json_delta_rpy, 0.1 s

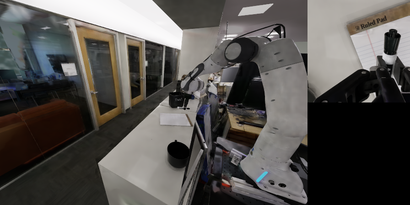R 511 -376 103, 8 -2 -100, -18 98 -3, 16. Camera 263 597 567, 49 -77 -40, -84 -55 2

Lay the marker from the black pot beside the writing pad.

{"arm": {"position": {"x": 2.0, "y": -8.2, "z": -2.6}, "rotation": {"roll": 0.0, "pitch": -0.3, "yaw": -0.9}, "grip": 0.00}}
